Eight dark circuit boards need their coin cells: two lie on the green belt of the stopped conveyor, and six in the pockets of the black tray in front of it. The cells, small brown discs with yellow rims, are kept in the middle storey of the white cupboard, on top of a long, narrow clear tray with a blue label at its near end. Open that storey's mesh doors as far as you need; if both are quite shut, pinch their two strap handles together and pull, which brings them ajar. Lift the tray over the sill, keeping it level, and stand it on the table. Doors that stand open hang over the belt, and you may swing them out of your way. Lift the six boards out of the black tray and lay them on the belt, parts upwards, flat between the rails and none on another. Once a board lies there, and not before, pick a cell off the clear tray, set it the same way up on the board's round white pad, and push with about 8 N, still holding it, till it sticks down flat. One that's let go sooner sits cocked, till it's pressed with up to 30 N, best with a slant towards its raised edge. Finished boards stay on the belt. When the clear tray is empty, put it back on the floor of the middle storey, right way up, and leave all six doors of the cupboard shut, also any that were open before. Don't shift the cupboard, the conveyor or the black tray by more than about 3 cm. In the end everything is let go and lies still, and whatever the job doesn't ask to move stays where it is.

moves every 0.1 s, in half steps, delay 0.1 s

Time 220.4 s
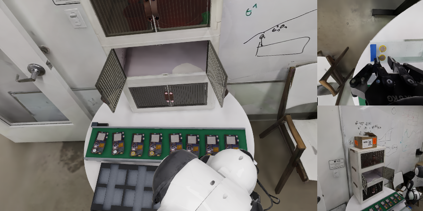C557 R535780316500600500400500510031e502618272

R500492497
R500492497
R500494497
R499496496
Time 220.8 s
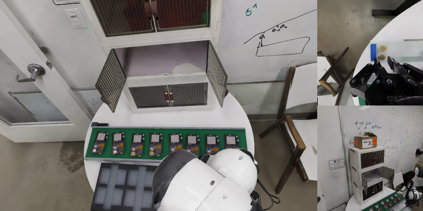C557 R535780316500600500400500509031e502618272

R497498497
R496500496
R496500496
R496500496
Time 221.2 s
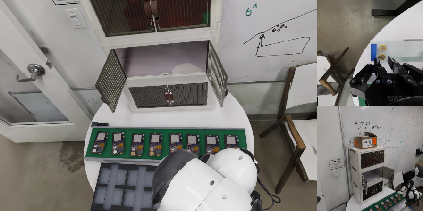C557 R535780316500600500400500509031e502618272

hold
hold
hold
hold
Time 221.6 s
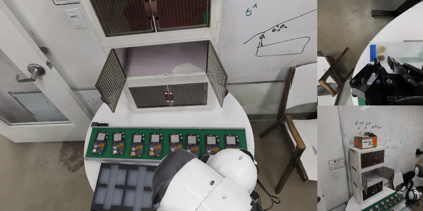C557 R535780316500600499400500509031e502618272

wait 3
R503508500
R503514500
R504520499
R506526500
R506526500
R506526500
R509524503
R510522504
R510520504
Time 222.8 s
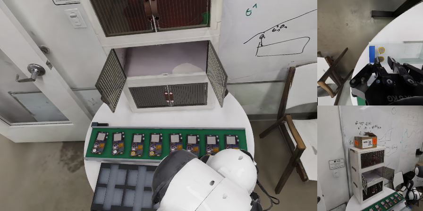C557 R534780315499600499400499509031e502618272

R510520504
R510518504
R510516504
R509510506
R504504504
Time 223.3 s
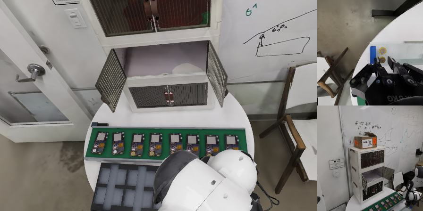C557 R535782315500600500400500509031e502620272

hold
hold
hold
hold
R499502499500500500470
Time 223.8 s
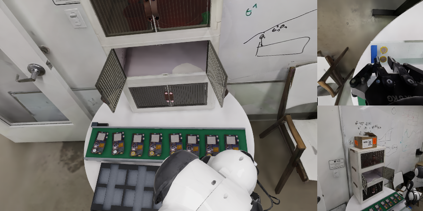C557 R536782316500600500400500509031e502620273

R499502499500500500470
R499502499500498500473
R499504496500500500481
R499504496500500500481
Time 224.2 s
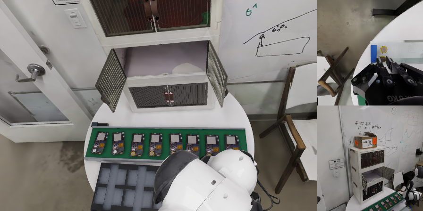C557 R536782316500600500400500508020e502620273

R499504496500500500481
R493466499500498500490
R486430500500496500490
R438422515500478500490
R389418532499462501490
R342428545499448501490
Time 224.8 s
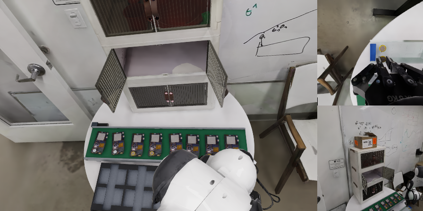C557 R533780317500600500400500504020e501618273

R317440551499440499490
R311450548499438499490
R317456545499436499490
R327458541500436497490
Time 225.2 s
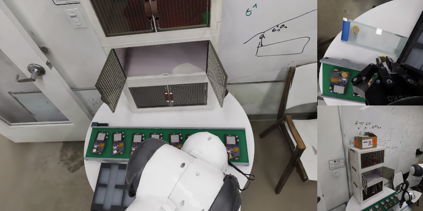C557 R507776327499600500403499475020e490613280

R334458542500436497490
R337458542500436497490
R337458545500436497490
R335460547500436497490
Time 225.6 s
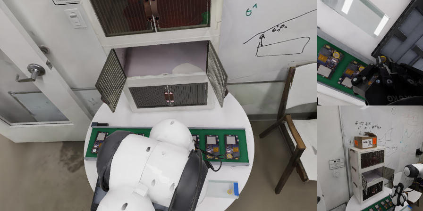C557 R481776335499600500416499446020e476612287

R335460547500436497490
R338462549500436497490
R341464552499436496490
R343466556499436496490
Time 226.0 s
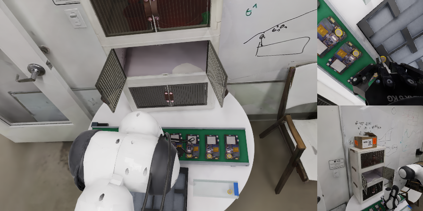C557 R454774342498600501437499422020e463611291

R344470558499434496490
R344476561499434496490
R343482562500436494490
R343488565500436494490
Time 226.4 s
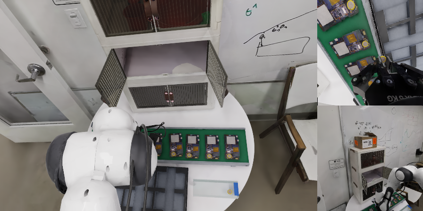C557 R429772350498600500466499406020e451612293

R341490566500436494490
R360504562501442496490
R379518559501450496490
R427528544501466496490
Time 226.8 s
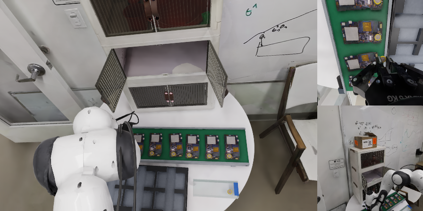C557 R404771357498600500496500400020e442618296

R467532532501480496490
R495520523501490496490
R505506518501494496490
R507492515
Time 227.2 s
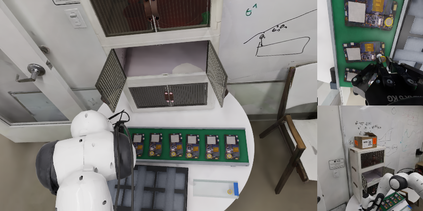C557 R397777360498600500506500400020e438625297

R503486511
R503484508
R502484507
R500484506
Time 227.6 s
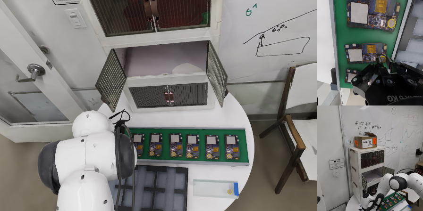C557 R397778361499600500507500400020e438626298

R500486503
R500488500
R501490499
R503490497
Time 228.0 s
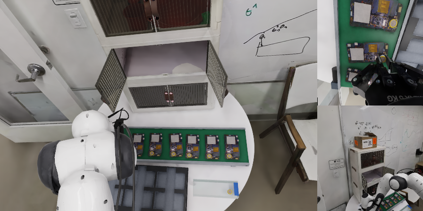C557 R397777362500600500509500400020e438626298

R503492497
R503494497
R503496494
R501498493
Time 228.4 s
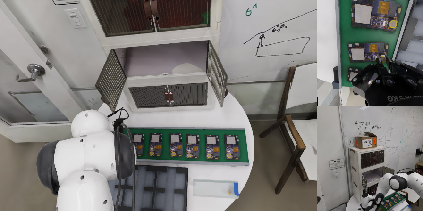C557 R397776363500600500508500400020e438626298

R501500493
R500500494
hold
hold
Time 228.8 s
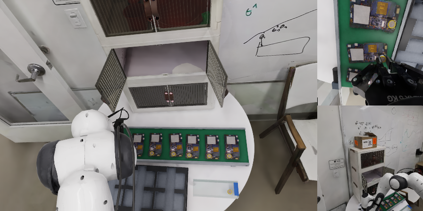C557 R398776362500600500508500400020e438625298

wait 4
R499508499
R499518496
R500524497
R499532499
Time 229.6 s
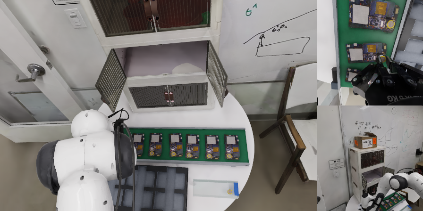C557 R398776361501600499508499400020e438625297

R499532504
R499534507
R499530510
R499530510
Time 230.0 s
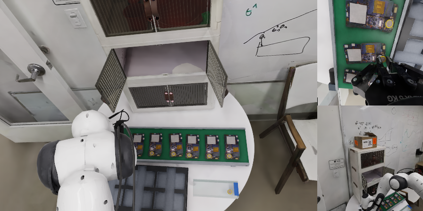C557 R397777360500600499508499400020e438626298

R500530511
R500532511
R500532511
R499532513
R499530513
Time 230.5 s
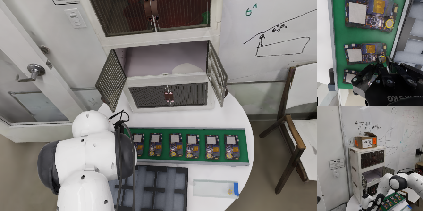C557 R397778360500600499508499400020e438626298

R499530513
R499528513
R499528513
R497526511
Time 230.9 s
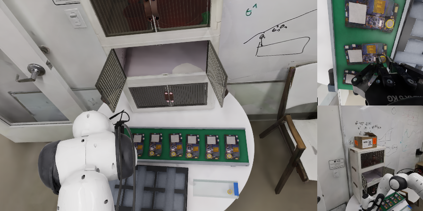C557 R398779360500600499507499400020e438627298

R497520511
R497514511
R497514511
R497514511
R497514511
R497514511
R497514511
R497514511
R497514511
R497514511
R497514511
R500506506503500500514
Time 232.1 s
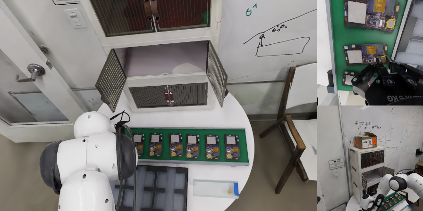C557 R398780360500600499507499400020e438628298

R501498501503500500511
R501498501503500500511
R500498506
R517464503503506500500
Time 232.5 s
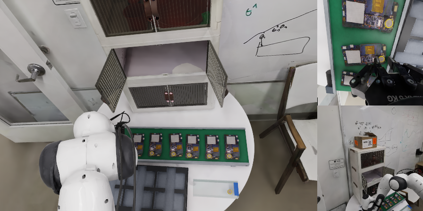C557 R398780359500600499507499400031e438627298

R534432494501512499500
R589432472501530499500
R638438447500546500500
R677452424500558500500
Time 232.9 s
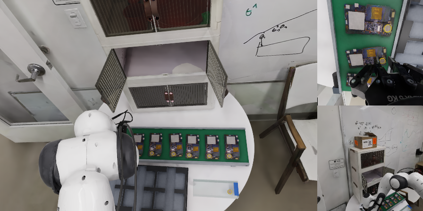C557 R403777360500600501499501400031e441624297

R691464406499566501500
R688468401497568503500
R679468401497570503500
R672466405497570503500
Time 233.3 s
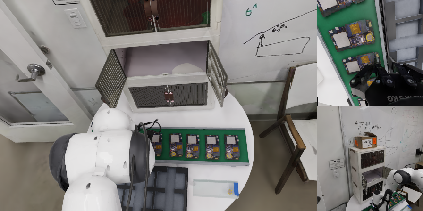C557 R432776351501600501469501405031e452616295

R671466410497570503500
R670466411499570501500
R670468414499570501500
R670470414499570501500
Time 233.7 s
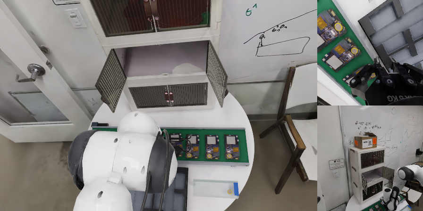C557 R460776339501600500438501421031e464612291

R667470417499568501500
R667472419499568501500
R667472422500570503500
R667474422500570503500
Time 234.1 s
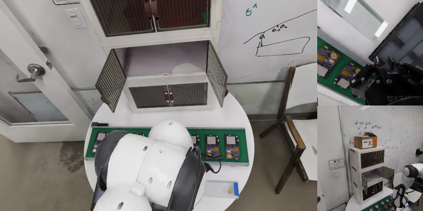C557 R487776328501600500415501447031e479611285

R666474424501570501500
R666476427501570501500
R666478432501570501500
R650492442500562503500
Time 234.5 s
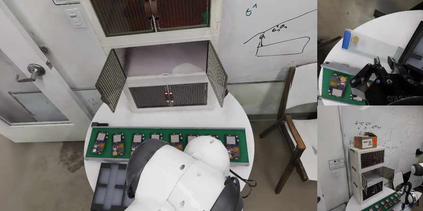C557 R515776316501600500402501479031e493611276

R632508450499556504500
R580524472500538506500
R532536492500524506500
R499530507499514507500
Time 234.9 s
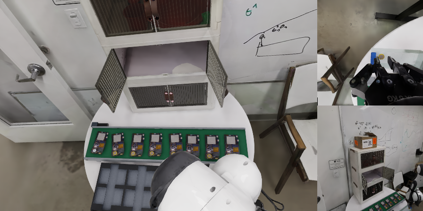C557 R536776307503600500400503503031e502613269

R485518513499508507500
R487506513500506506500
R492496509499504504500
R494492506
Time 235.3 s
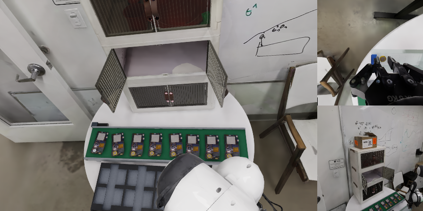C557 R535780308502600500400501506031e504617269

R496492504
R494492503
R496492501
R497494497
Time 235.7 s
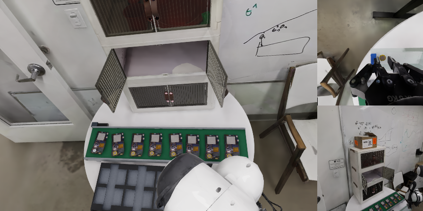C557 R535780309500600500400500508031e504617269

R499494496
R499494496
R500492497
R500494497
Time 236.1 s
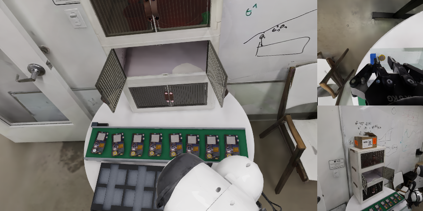C557 R535780309500600500400500508031e504617269

R500494497
R499496496
R496498496
R496500496
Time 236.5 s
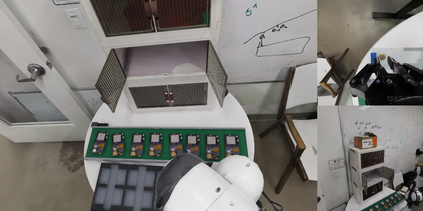C557 R535780309500600500400500507031e504616269

R497500497
hold
hold
hold
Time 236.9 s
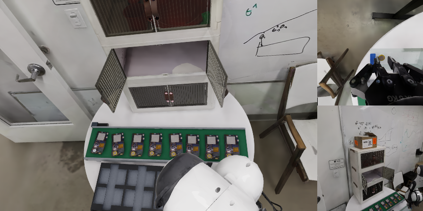C557 R534780308500600499400500507031e504616269

R501506499
R501512499
R504520499
R504526499
R506526500
R506524500
R507522501
R509522503
R509520503
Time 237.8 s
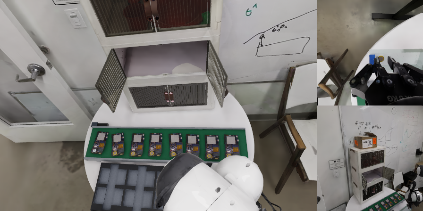C557 R534780308499600499400499507031e504616269

R509520503
R510520504
R510516507
R507512507
R506506506
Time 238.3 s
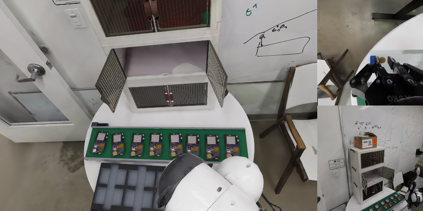C557 R535782308499600499400499508031e504618269

R503502503
hold
hold
hold
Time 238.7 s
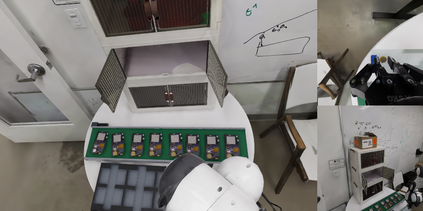C557 R535782308500600500400500508031e505619270

R500502500500500500470
R500502500500500500470
R497502500500500500473
R497504497500500500481
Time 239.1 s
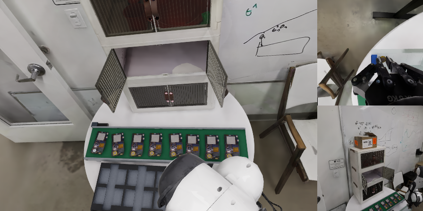C557 R535782309500600500400500507020e504619270

R497502497500500500481
R497502497500500500481
R492464500
R484426502500498500490
R431420520500484500490
R379416536500472500490
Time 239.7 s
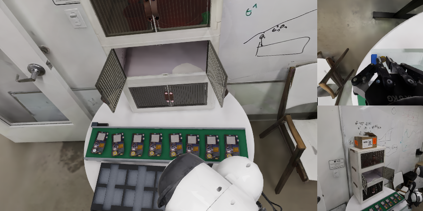C557 R535781309500600500400500507020e503618270

R332428549499460501490
R307442553499456501490
R303452551497454500490
R310458547499456499490
